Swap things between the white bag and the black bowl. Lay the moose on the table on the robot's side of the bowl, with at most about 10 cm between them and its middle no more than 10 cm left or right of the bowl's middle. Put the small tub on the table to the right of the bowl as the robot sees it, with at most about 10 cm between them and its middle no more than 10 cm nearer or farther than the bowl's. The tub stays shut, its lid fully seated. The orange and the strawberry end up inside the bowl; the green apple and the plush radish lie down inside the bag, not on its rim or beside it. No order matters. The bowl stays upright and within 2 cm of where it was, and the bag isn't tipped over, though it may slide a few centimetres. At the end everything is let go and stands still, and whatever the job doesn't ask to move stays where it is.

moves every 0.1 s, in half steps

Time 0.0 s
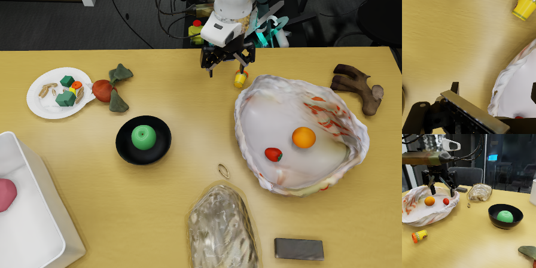C562 R520661384501600494599500514084e537545495

R509512525496508496482
R520524550491518493482
R520522552491518493484
R524520566487524489493
R524514570482528488500
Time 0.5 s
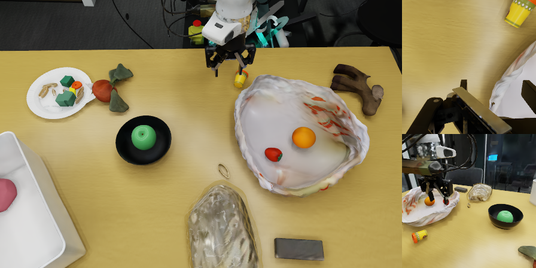C562 R523666390503600492600498506066e537546500

R525516576480532486500
R524516580480534484500
R524518582480536482500
R524516580480536482500
R523516576482534484500
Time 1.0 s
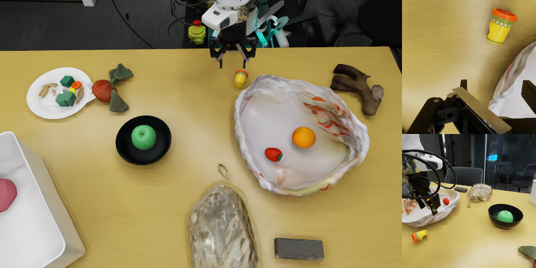C562 R528671402509598483599489488066e538547513

R520514570484530486500
R517510560484526488500
R509502543487520489500
R506500534489518491500
R501500528489514495500
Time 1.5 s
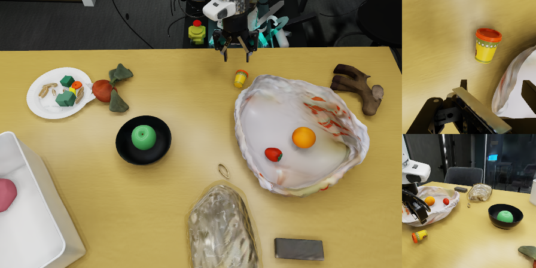C562 R533674410515596476595479476066e544551523

R497502527492510499500e747546493
R492506531494508501500e756564488
R492508531494506501500e754588486
R487502524494504503500e700584490
R484498520495504505500
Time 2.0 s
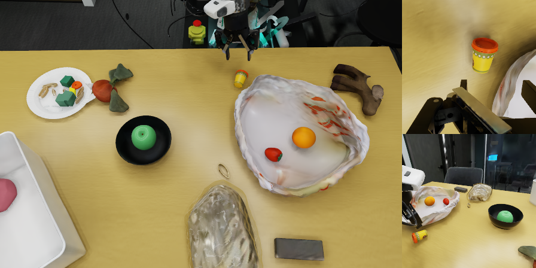C562 R534676414516595474593476472066e577558520

R488492518495504505500
R491492513494502503500e656620490
R485490510495502507500e618598494
R481490506495502507500
R486490504496502504500
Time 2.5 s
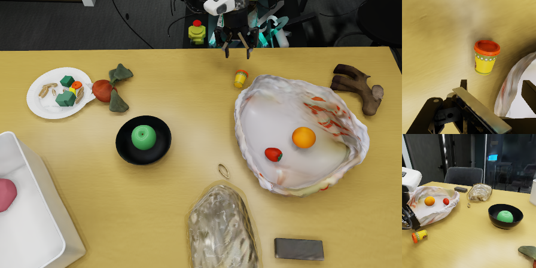C562 R534676416515595472593477471066e597571518

R492494503e523526503
R492496501e512514501
R494498501
hold
hold
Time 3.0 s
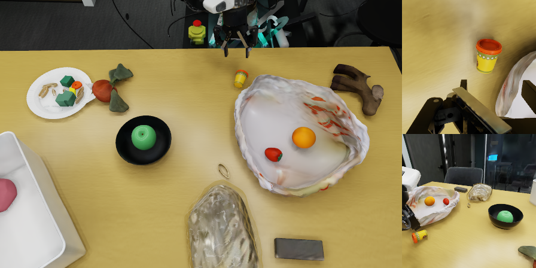C562 R533676416515595471593477471066e599574518

hold
hold
hold
hold
R512524497
R519548494
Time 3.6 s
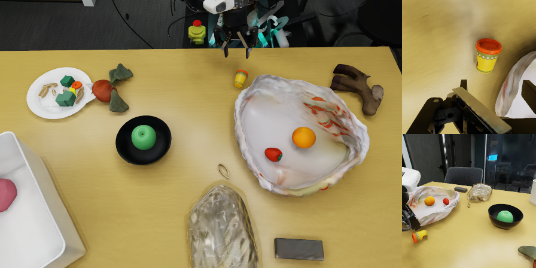C562 R534677416515594470593476471066e600575517

R521566493e523510457
R515572492e510490444
R511570489
R508564483
R508544481
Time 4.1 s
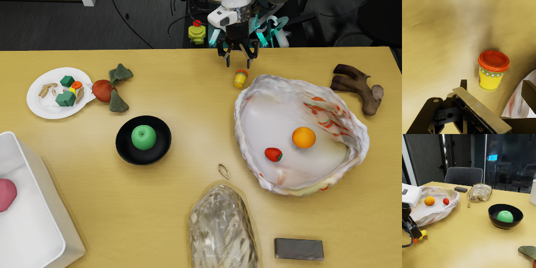C562 R536689416513595471593478471066e605577510

R511538477
R513534474
R511530477
R512528478
R510524479
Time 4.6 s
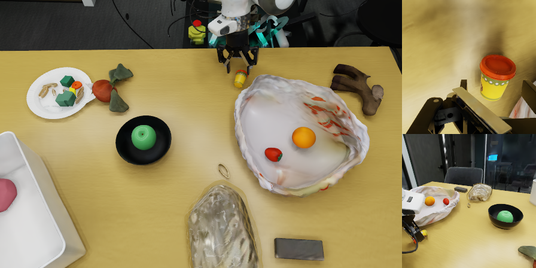C562 R536694414514595471593478471066e603573502

R510522481e463458456
R510516483e464460466
R510514483
R512516482
R510514483
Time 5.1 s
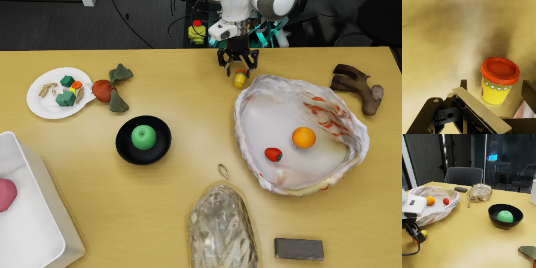C562 R537698413514595472593477471066e601571497

R508512483
R508510483
R508506485
R507504487e470472485
R507500487e470472487
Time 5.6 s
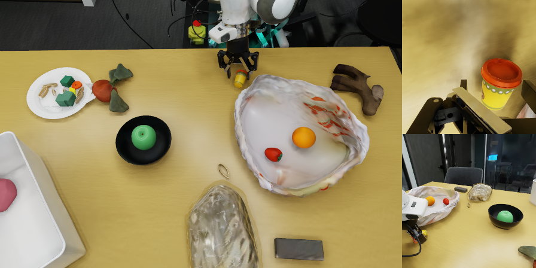C562 R537699412514595472593477471066e600570495

R507500487
R509500487
R507500487
R507500489
R505500493
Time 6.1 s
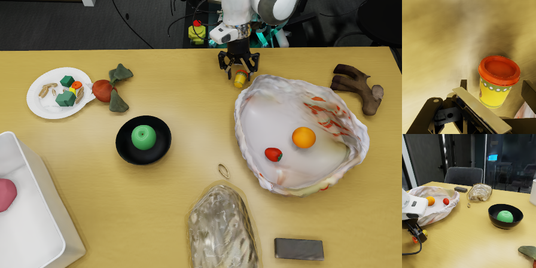C562 R538699411514595471593477471066e598568494

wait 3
R496498502
R496498502
R496498502
R496498502
R496498502
R496498502
R498498502
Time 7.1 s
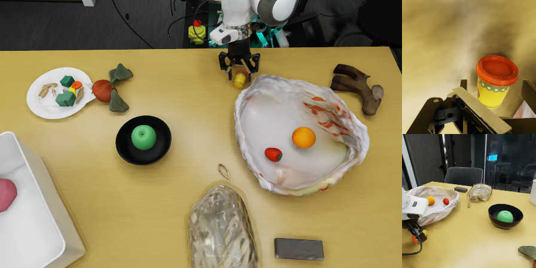C562 R538699411515595471593476471066e597566493

R498498502500498502460
R498498502500498502460
R498498502500498502460
R500500502500500500460
R502500504500500500460
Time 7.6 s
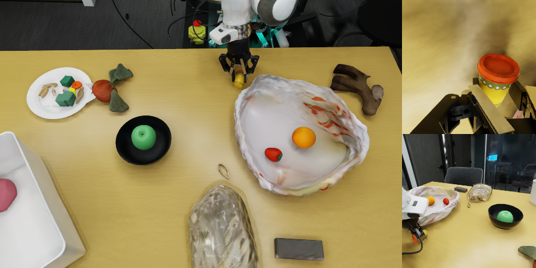C562 R538699410514595471593477471038e597567493

R502500504500500500462
R504500504500500500463
R504500504500500500463
R504500504
R502500502
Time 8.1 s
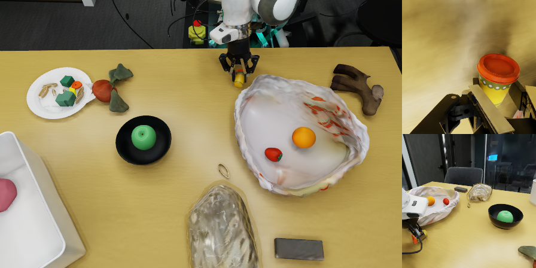C562 R538699411514595471593478472038e597567494

R502500502
hold
R491458495
R482416488
R459408475500500500490
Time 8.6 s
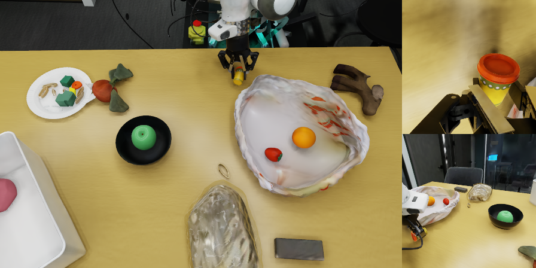C562 R536693410515595471593477472038e597567496

R443420464498498502490
R437444465500496504490
R426460456
R415468448500494504490e457466406
R415474446500492502490e446460402
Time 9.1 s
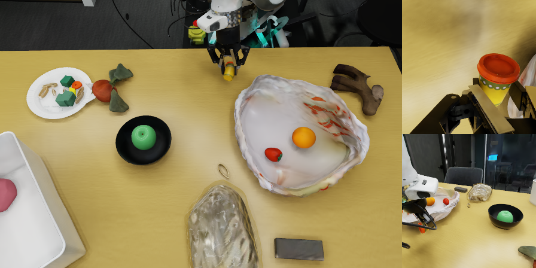C562 R525683406511595472594481473038e596566494

R413478442500490500490
R412482436500490498490
R418486437498490498490
R414490434498488498490
R411494432498488500490
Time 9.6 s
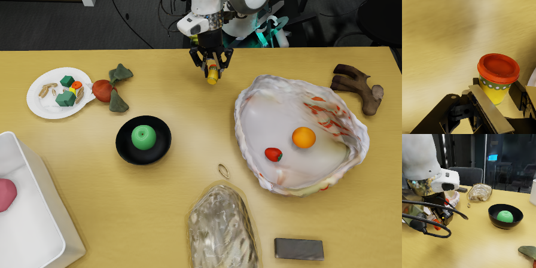C562 R511680399511596473596482477038e587561479

R413494432498488502490
R411494428496488502490e373454432
R409492426494486503490e364454442
R413492428494486503490
R410488424492486501490
